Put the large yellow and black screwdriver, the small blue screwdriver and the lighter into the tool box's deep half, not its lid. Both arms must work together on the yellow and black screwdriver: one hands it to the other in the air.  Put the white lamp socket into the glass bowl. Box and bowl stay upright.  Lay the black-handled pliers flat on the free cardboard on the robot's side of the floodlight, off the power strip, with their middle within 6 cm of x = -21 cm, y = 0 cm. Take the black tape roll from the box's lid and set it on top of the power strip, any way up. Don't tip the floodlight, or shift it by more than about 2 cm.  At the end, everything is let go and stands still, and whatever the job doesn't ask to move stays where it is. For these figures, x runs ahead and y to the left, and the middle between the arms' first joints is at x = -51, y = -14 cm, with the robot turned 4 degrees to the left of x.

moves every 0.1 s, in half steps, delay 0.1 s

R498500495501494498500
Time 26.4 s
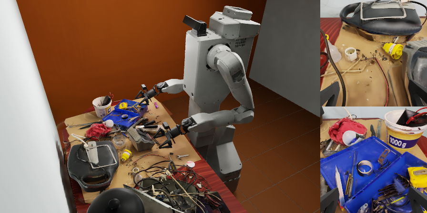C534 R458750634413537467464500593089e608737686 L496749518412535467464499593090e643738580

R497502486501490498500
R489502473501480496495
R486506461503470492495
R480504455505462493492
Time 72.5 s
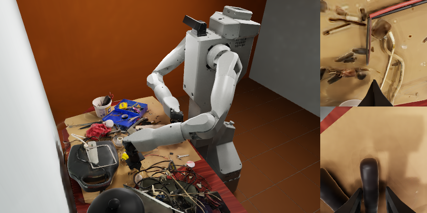C534 R529781556499600499478499403031e496721659 L471780490521598496586483548000e560688480

L509512499
L511508498
L519506500
L527506501
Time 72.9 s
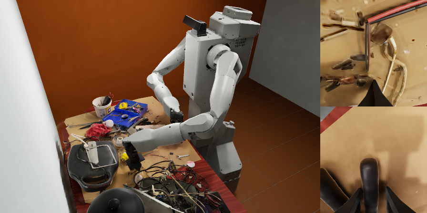C534 R529781556499600499478499403031e496721659 L472781490521598496586483548000e560688480

L531508503
L528508504
L524506504
L522508504
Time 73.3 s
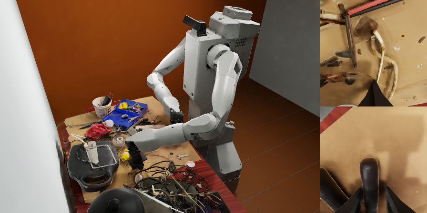C534 R529781556499600499478499403031e496721659 L475781491520598496586484548000e563688478

L515508501
L511506500
L510506501
L510508501e508510501
L510508501e508510501
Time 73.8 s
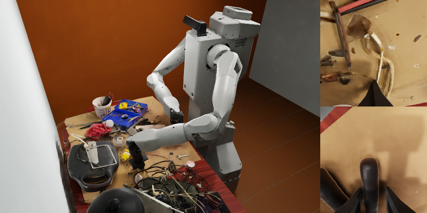C534 R529781556499600499478499403031e496721659 L476781491521598496586484548000e564688478

L510508501
L506506500
L506506500
L506506500
L506504500
L506504500
L504504501
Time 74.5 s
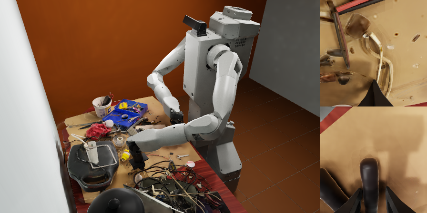C534 R529781556499600499478499403031e496721659 L476781491521598496586484548000e565689478

L504504501
L504504501
L503502503
L503504503
L504502501
L503504503
L503504503
R500484500 L506500502
R501468503 L508498503
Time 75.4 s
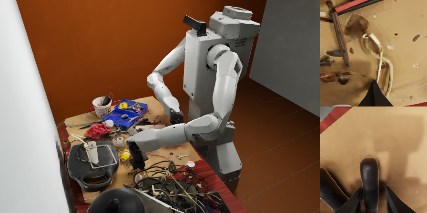C534 R530781556500600500478499402031e495720659 L476781491520598495586484548000e565689478

R499434502 L505488504
R491404501498504499500 L502476501
R473388503496508499500 L489446500499500502500
R459388513498508499500 L475416499500502506500
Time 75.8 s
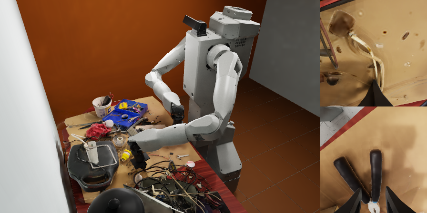C534 R530764557501600499476499403031e490715660 L480780492525597496586480548000e566687476

R435414534498508499500e433428533 L470390500500508513514
R416432544498510499500e429420555 L475378498498510516506
R391456554500512500500 L503392503499510515507
R384478558499510502500 L523412506499510515500
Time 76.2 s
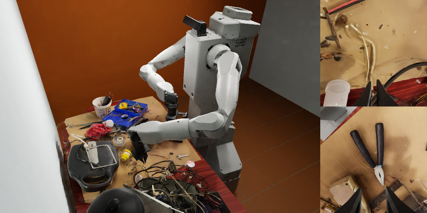C534 R516749565504600498471500404031e480704668 L480762495518598495590485541005e572680472

R393498561498508499500e471448592 L542438513500510513511
R401506569501508496500e473442588 L552454516499508510509
R380494567500510500500 L559468519499506510513
R371490562497510501500 L563476520500506511509
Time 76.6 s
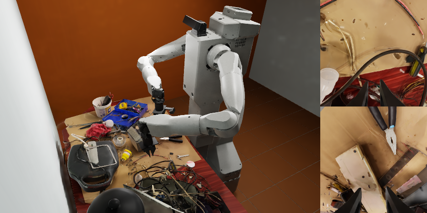C534 R496749577506600497467499406031e476695685 L492755499514599494593489535019e584675466

R375500570500510500500 L567482520500506511514
R380506574501510498500e498454576 L567484520500504511510
R379504571501510498496e498454570 L568486522500504511515
R371494570500510500500 L568488522500504511510
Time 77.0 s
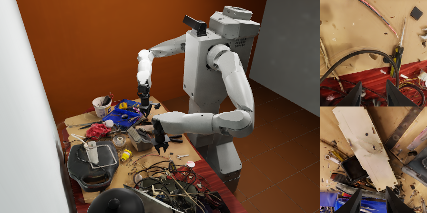C534 R473750591508600497462500407030e476688699 L509755505508599494595494531037e598671464

R371494569498512499500 L562510518500504511512
R377498571499512497500 L552534514500504511507
R376500572498510499500 L528556506499504508505e531520507
R377498571498510499500 L508568501501504504500e511534510
